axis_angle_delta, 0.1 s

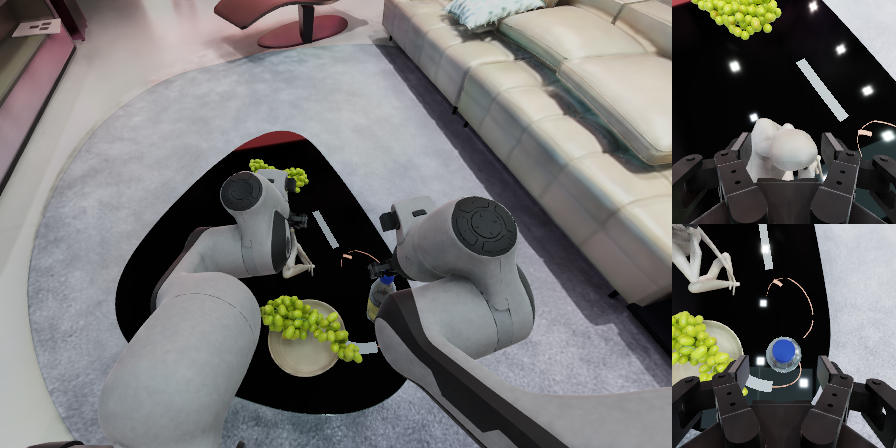R 516 -245 299, 41 0 -91, 2 -100 0, 62. L 768 -51 203, 47 -19 -87, -37 -93 0, 62. Camera 217 -43 865, 60 -16 -78, -26 -97 0

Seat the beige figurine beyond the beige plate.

right position: 0.0 0.0 0.0; rotation: -0.79 0.58 -0.18 0.1; gripper: 6.2
left position: -0.1 -0.1 0.6; rotation: -0.99 -0.11 -0.10 0.2; gripper: 6.2
